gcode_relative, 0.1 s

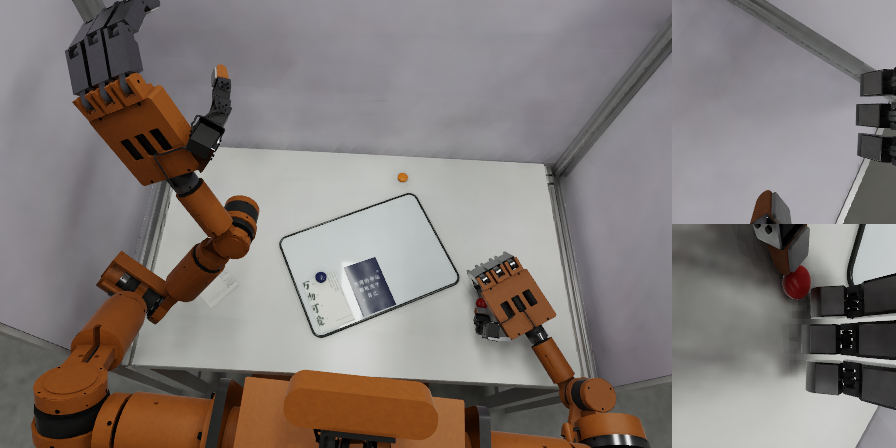R 387 -336 13, 6 -7 -100, -95 31 -8, 29, tips -133 -55 129, -132 -92 124, -104 -116 124, -83 -142 112. L 521 296 638, 90 -24 -37, 32 93 18, 100, tips -132 47 138, -192 158 118, -169 189 118, -140 213 106. Camera 1 30 1214, 42 2 -91, 10 -99 2

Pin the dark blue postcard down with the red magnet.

T1 G91 G1 X0.1 Y-0.2 Z2.2 A0.0 B0.0 C0.0 S27.2
T2 G91 G1 X0.0 Y0.0 Z0.0 A0.0 B0.0 C0.0 S99.1
